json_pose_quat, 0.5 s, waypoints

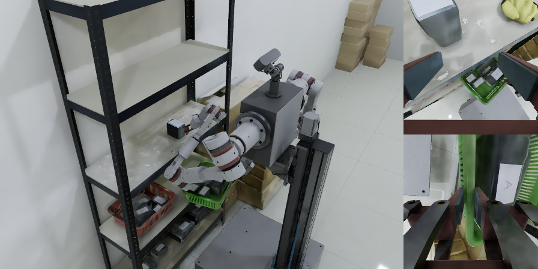R 280 -193 -337, 44 11 -89, 87 21 46, 14. L 432 1 70, 52 -29 -80, -51 -86 -2, 75. Camera -543 1270 1145, 48 -67 -56, -81 -59 0
{"right": {"position": [0.280, -0.193, -0.337], "rotation": [0.143, 0.602, 0.763, 0.186], "gripper": 0.014}, "left": {"position": [0.432, 0.001, 0.070], "rotation": [0.076, 0.915, -0.256, 0.303], "gripper": 0.075}}

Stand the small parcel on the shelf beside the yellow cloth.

{"right": {"position": [0.280, -0.192, -0.337], "gripper": 0.000}, "left": {"position": [0.344, -0.001, -0.055], "rotation": [0.159, 0.808, -0.513, 0.242], "gripper": 0.068}}
